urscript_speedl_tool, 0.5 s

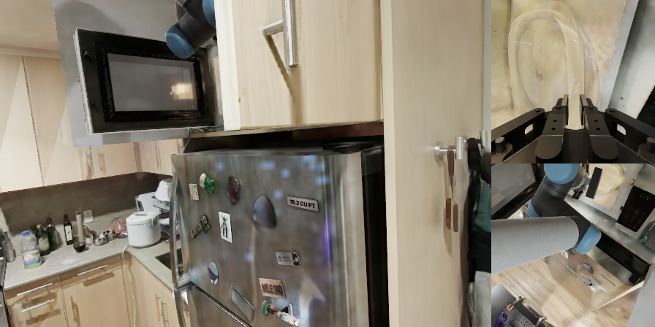R 38 -145 897, 38 74 55, -41 67 -62, 13. Camera -29, -1 10 100, 100 8 0

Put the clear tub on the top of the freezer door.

speedl(in_tool([-0.059, 0.202, -0.169, 0.00, 0.22, 0.22]), a=5)
rq_move(255)
